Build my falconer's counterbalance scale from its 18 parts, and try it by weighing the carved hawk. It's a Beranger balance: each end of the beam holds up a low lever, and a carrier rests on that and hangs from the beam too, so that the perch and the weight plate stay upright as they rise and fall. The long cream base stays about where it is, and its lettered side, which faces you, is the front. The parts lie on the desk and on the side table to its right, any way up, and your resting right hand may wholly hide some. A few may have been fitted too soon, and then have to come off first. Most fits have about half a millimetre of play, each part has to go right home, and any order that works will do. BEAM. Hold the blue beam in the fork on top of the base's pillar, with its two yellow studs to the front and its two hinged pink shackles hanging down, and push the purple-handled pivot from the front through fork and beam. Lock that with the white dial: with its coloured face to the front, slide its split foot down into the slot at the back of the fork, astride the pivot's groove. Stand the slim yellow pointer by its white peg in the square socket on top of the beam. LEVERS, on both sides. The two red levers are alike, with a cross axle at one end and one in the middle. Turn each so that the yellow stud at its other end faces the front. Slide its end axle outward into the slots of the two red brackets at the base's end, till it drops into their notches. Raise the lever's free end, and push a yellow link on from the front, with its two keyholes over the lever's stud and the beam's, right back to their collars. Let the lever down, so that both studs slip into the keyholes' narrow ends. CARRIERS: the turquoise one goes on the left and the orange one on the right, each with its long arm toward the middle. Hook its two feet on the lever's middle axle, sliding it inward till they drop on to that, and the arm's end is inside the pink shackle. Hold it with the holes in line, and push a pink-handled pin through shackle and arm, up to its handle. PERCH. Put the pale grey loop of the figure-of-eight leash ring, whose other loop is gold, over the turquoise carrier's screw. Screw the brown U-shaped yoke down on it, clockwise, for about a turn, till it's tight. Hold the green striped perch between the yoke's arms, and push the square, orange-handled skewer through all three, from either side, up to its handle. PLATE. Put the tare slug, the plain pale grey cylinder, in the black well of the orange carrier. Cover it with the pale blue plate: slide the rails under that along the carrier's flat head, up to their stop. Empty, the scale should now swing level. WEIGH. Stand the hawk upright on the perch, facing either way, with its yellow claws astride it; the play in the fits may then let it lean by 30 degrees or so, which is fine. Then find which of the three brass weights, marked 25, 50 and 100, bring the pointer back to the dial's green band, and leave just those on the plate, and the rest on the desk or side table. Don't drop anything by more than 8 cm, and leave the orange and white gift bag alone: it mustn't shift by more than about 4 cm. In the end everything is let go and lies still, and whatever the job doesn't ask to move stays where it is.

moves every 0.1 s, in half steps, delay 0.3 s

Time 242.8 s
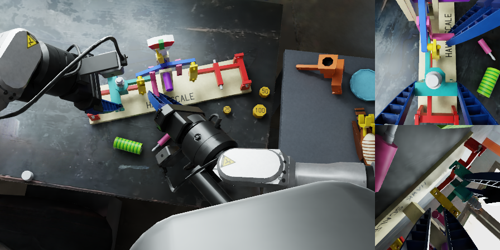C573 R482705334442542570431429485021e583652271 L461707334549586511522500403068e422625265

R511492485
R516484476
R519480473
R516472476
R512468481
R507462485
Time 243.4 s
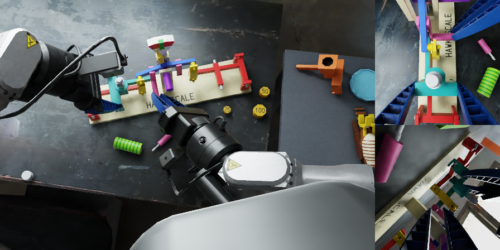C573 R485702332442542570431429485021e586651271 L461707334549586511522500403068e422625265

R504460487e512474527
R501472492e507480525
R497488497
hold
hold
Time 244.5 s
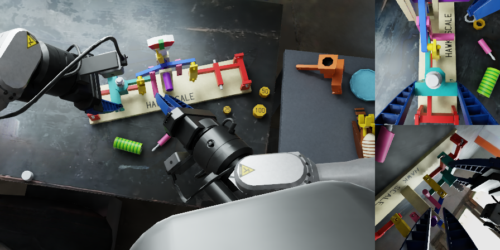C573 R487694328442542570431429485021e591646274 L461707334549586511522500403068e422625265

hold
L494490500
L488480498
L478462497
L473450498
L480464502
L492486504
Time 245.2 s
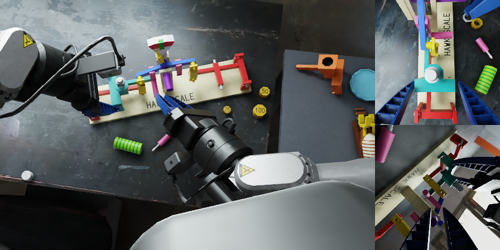C573 R487694328442542570431429485021e591646274 L460705333549586510522499402077e420624264

L501496503
L501496503
L499496502
L499496502
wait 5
R498498499e499498502
R492498498497496503500e504492508
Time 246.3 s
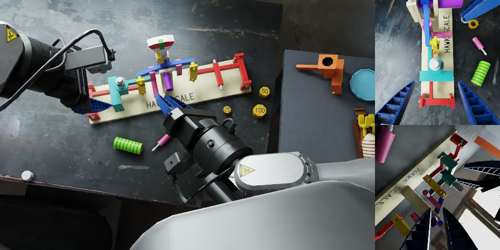C573 R487694328442542570431429485021e591646274 L457700333549586511522499402077e416621263

R486496498496490507500e508484515
R482494496494484511500e513474523
R485496495492480512500e516466528
R487498494488478511500e519458531
R492502491484476510500e519452533
R502506488479476508500e521446534
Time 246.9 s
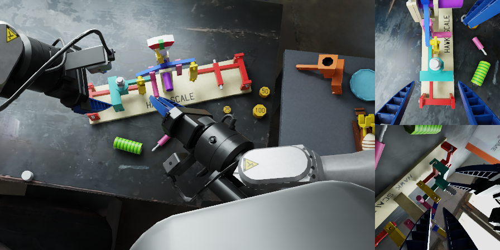C573 R484693326433541562437424482021e593642277 L457700333549586511522499402077e416621263

R514510488476476503500e522438535
R528510486471476499500e524434531
R542512486468478496500e525430527
R558512489463484492500e524428523
R572512492463488486500e524428516
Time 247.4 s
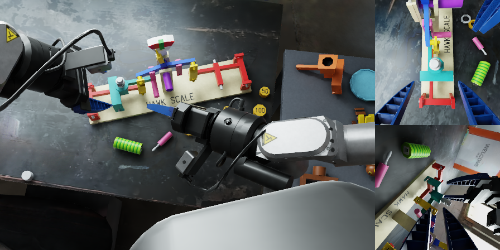C573 R483694321419545537448416487021e598629285 L457700333549586511522499402077e416621263

R582506495461492483500e523430512
R587502497464496482500e522434505
R591498498464500480500e521440500
R589494497464504480500e520444496
R584490500471506480500e516450495
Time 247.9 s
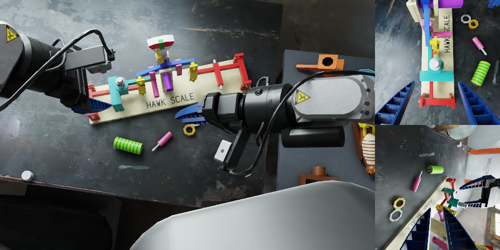C573 R499696316420560507441420510021e604612289 L457700333549586511522499402077e416621263

R573488501475508481500e515458494
R561488501480506485500e513466494
R546490502487506489500e508476494
R528494503492504493500e506486496
R512498502e503494499
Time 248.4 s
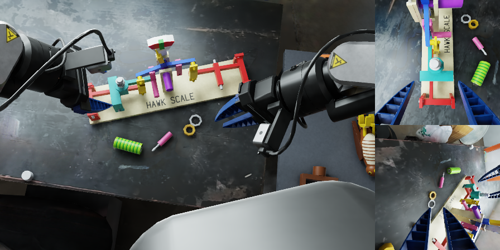C573 R519695314431572490430438534021e609600289 L457700333549586511522499402077e416621263

R503500503
R501500504
hold
hold
hold
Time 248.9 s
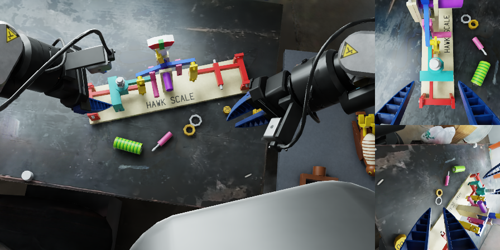C573 R524693314434574487428442539021e610597288 L457700333549586511522499402077e416621263

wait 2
R510500503498504499500e506500496
R537504510494510494500e515500486
R577510516486520485500e527500475
R617514523483528475500e535498463
R652516524479536468500e539494456
R676512521479542462500e538488454
R686508516480544458500e536482455
R676500509484540459500e528480461
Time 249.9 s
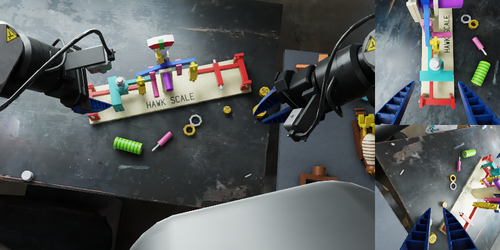C573 R542696317443581489429458556021e615596283 L457700333549586511522499402077e416621263

R646494503488534467500e521482469
R593492499492522479500e512488481
R538496500499508491500e505494491
R506498500
hold
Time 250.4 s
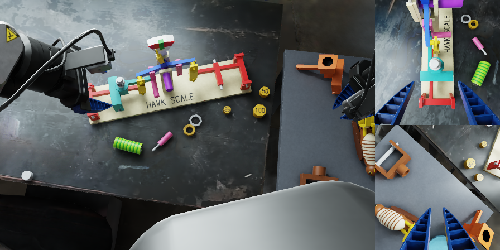C573 R583697320469594491444489582021e622592273 L457700333549586511522499402077e416621263

hold
hold
R501502504498504499500e499504502
R503504518499510497500e496510507
R504508533498520493500e491518514
R503508549499530491500e487526521
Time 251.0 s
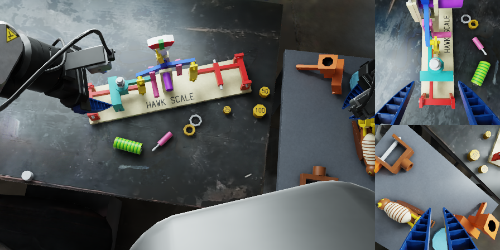C573 R586696320471595491446491583021e622592273 L457700333549586511522499402077e416621263

R504510560499538491500e481532525
R504510566499544491500e477534531
R504510566497546489500e472536533
R502510564497548491500e471536532
R500510559498548493500e469534530
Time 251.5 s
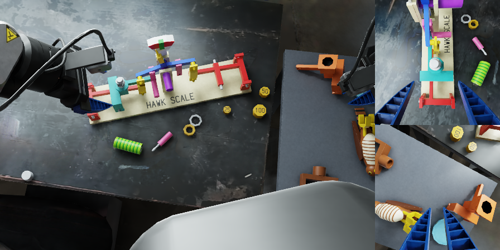C573 R588699330476597496468496595021e620597277 L457700333549586511522499402077e416621263

R500508551499546491500e470530526
R497506541498540493500e474526523
R495504530499530497500e477518518
R497504516499518497500e486510510
R498502506499506497500e492504506
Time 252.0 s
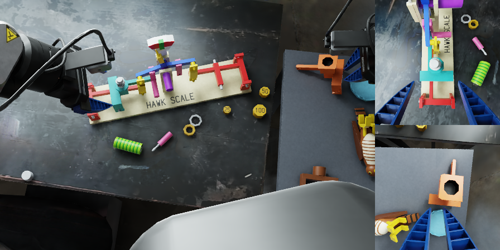C573 R590701343485599502507500600021e613605283 L457700333549586511522499402077e416621263

R497500503
hold
hold
hold
hold
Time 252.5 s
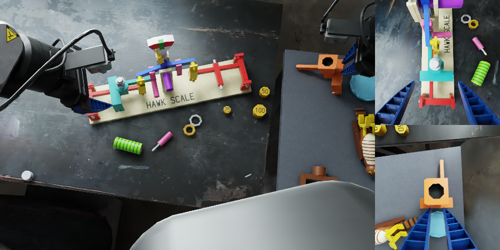C573 R590702347487599503522500598021e610607286 L457700333549586511522499402077e416621263

R499506497500500500540
R498512499500500500540
R498516499500500500540
R500516500500500500528
R500516500500500500516
R500518500500500500506
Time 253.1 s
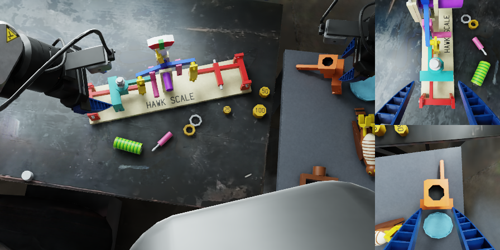C573 R589703347487599503522500598059e610608286 L457700333549586511522499402077e416621263

R500518500
R500516500
R498520499
R498524499
R498522499
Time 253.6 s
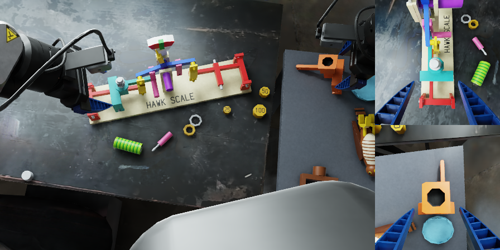C573 R589706348487599503521500598081e609610287 L457700333549586511522499402077e416621263

R500516500
R500512500
R501510498
R501506498
R503504499
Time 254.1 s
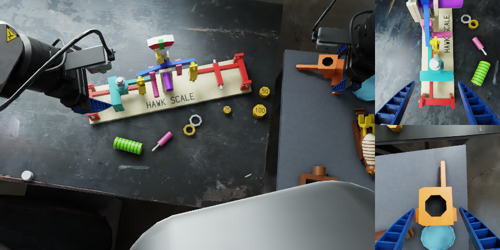C573 R588711348487599503521500598081e607613287 L457700333549586511522499402077e416621263

R502502501500502500460
R500502500500502500460
R500502500500500500460
R500502500500500500460
R500502500500500500460
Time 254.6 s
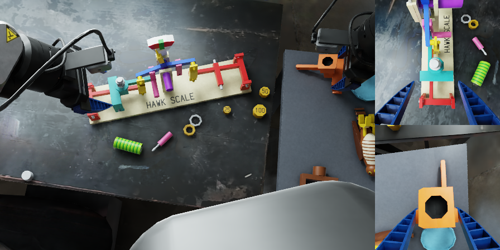C573 R588712348487599503522500598068e606613287 L457700333549586511522499402077e416621263

R500502500500500500460
R500492500
R501482498
R500458500
R500440500
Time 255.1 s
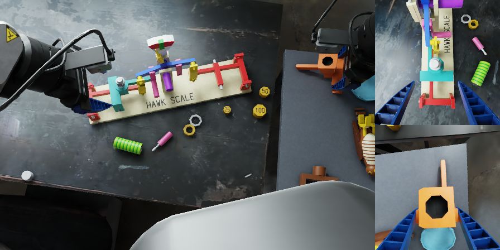C573 R588712348487599503522500598068e606613287 L457700333549586511522499402077e416621263

R496430505
R496432505
R496458505
R496482505
R496494501
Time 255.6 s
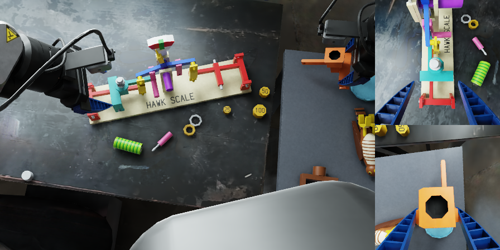C573 R589701347487599502522500598068e610607286 L457700333549586511522499402077e416621263

R497494501
R497494501
R499496504
hold
hold
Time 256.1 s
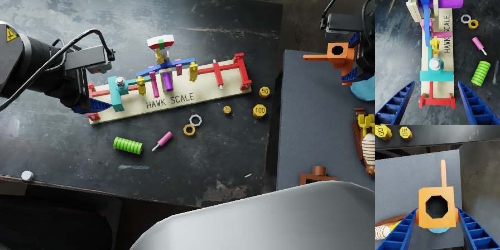C573 R589698347487599503522500598068e611605286 L457700333549586511522499402077e416621263

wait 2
L500464500
L500428500
L501406504
L501408503
L501408503
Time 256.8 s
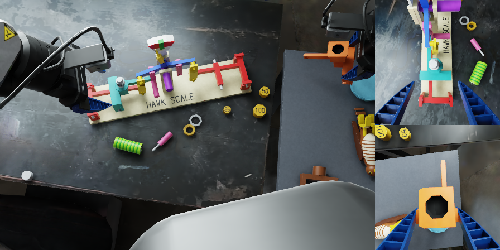C573 R589697348487599503522500598068e611605286 L457698332549586510522499403077e415620262

L501408503
L501444503
L499482502
hold
hold
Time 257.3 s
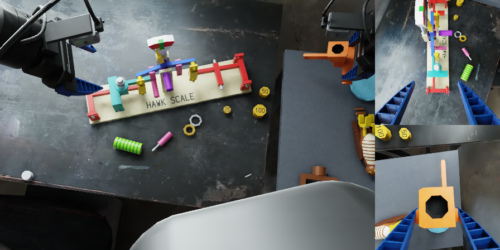C573 R589697348487599503522500598068e611605286 L457673333549586511522499403077e410608261

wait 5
L502502501499502502500e501500503
L505508497503508503500e503502503
L510514495506516506500e505504504
L514522490508526509500e508506507
L519528487511534512500e512508508
L522534484513540513500e514510509
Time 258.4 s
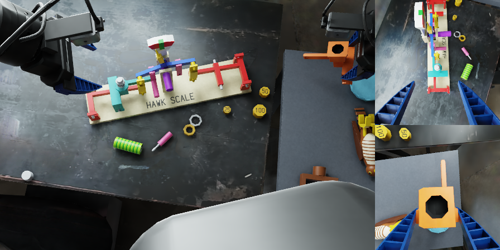C573 R589697348487599503522500598068e611605286 L457673333548587510518501402077e410608262

L525538481514548515500e515510511
L526542479516554516500e517512512
L530542478516558516500e519514512
L533544477516562516500e521514513
L534546473518568516500e523514514
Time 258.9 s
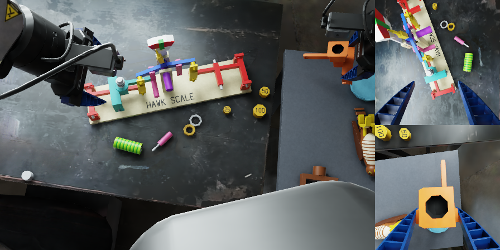C573 R589697348487599503522500598068e611605286 L461680329541591505487511401077e413609263

L533544475518572516500e522514511
L533542475518574514500e523514512
L536540474517574514500e523514512
L535538476517576514500e525516512
L537536476517576514500e526516511
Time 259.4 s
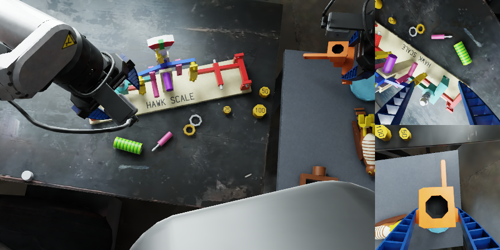C573 R589697348487599503522500598068e611605286 L468692323528596499432519429077e418613266

L537534476515574511500e524514510
L537532476513572511500e524514510
L534528479513570511500e525514508
L534524479512566508500e523512507
L533524481510562508500e521510507
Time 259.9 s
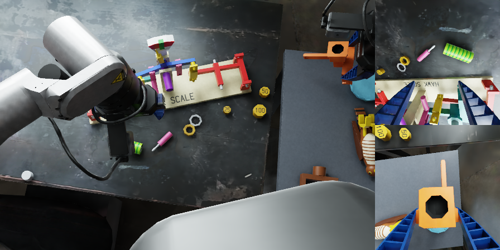C573 R589697348487599503522500598068e611605286 L476701317516599499402515492077e423617269

L531520483510556508500e521510507
L530516486508550507500e519508506
L525512489507542504500e515508505
L521508492507534504500e511506504
L517506493506524502500e510504503
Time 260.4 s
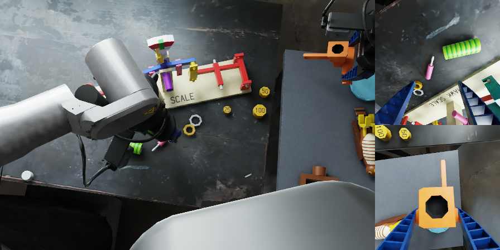C573 R589697348487599503522500598068e611605286 L484708311507600503415505553077e429620271

L513504494502514501500e506502502
L504502499e504502501
hold
hold
hold
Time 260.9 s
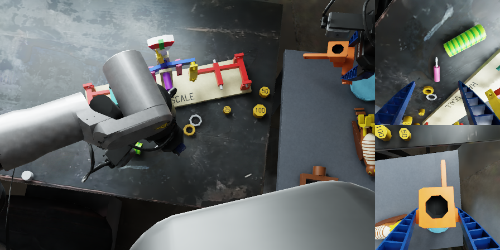C573 R589697348487599503522500598068e611605286 L488710309506600506429500570077e431621271

hold
L501506503500500500460
L501514503500500500460
L502520501500500500462
L502520501500502500481
L502520501500502500493
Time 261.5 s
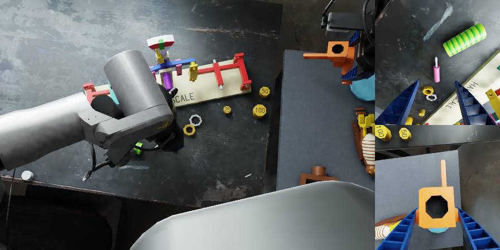C573 R589697348487599503522500598068e611605286 L488711310506600506429500571055e432621271

L502520501
L503522499
L502524501
L502520501
L502516501e508500502
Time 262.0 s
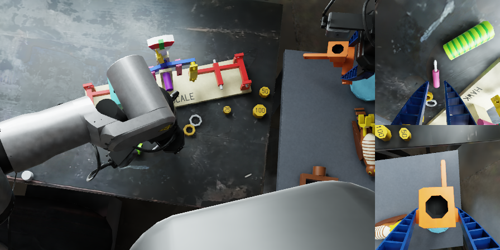C573 R589697348487599503522500598068e611605286 L489715310506600506430500571027e433624271

L502512501
L499508502
hold
hold
L503500499500500500473
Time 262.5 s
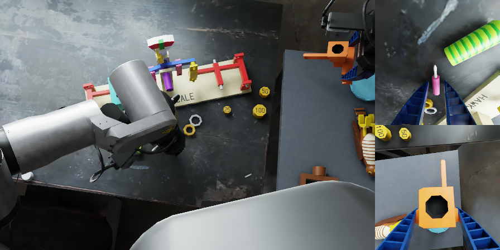C573 R589697348487599503522500598068e611605286 L489719310506600506430500571027e435625271

L503500499500500500473
L500500500500500500486
L500500500500500500490
L500500500500500500490
L500500500500500500490
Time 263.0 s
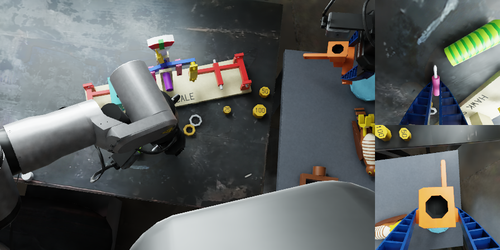C573 R589697348487599503522500598068e611605286 L489720310506600506430500571011e435625271

L500490500
L500480500
L499458502
L499442504
L500434506
L499434504
L499460504
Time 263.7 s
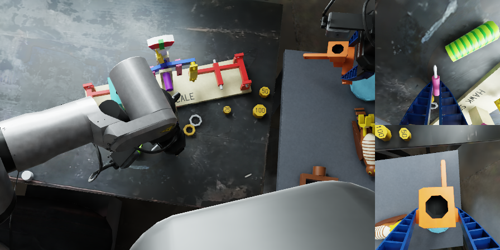C573 R589697348487599503522500598068e611605286 L489715310506600505430500572011e434623272

L499486504
hold
hold
Le498500499
L498500499500494500490e500500500
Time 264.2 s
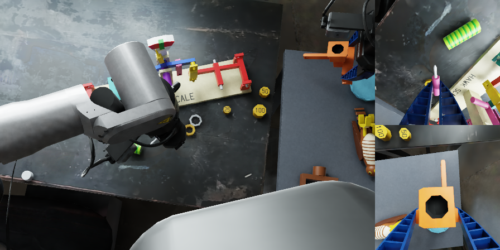C573 R589697348487599503522500598068e611605286 L489705310506600506430500572011e432617273

L499500497500488500490e500500500
L501502498498484499490e502500501
L499504497497480501490e504502501
L499506497497476501490e506502502
L502506494497472501490e506502502
L499508496497468501490e506502502
L499508496497464501490e506502502
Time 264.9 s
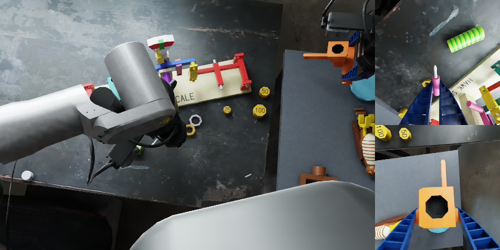C573 R589697348487599503522500598068e611605286 L489705310505600505421501561011e432617273

L499508496497462501490e506502502
L500508494497460501490e508500502
L500508494497456501490e508500502
L499508496499454502490e508502502
L501508496499454502490e510502503
